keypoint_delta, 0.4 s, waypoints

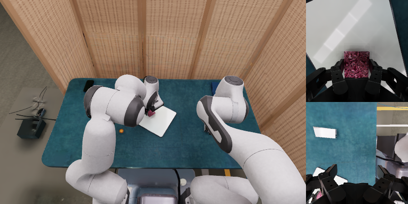R 314 843 444, -1 100 -6, -6 -7 -100, 85. L 9 1094 682, -1 100 -1, -79 -1 -61, 52. Camera 1136, 2 82 57, 100 -3 0

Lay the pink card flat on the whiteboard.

L512516479533500524469499475
